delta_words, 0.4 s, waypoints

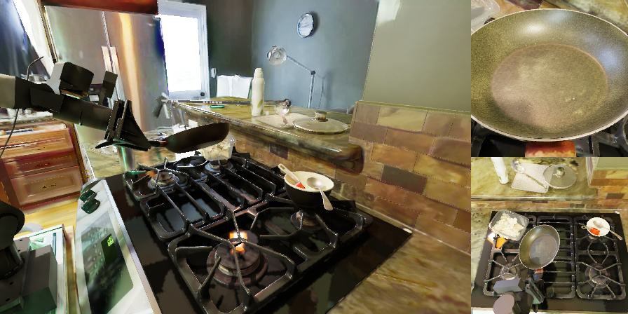R -231 187 567, 84 39 39, 54 -44 -72, 26. Camera 381, 0 36 93, 100 1 0

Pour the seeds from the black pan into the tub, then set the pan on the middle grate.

R left 14 down 31 near 41 tipaway 13 cw 2 tipleft 9 close 26
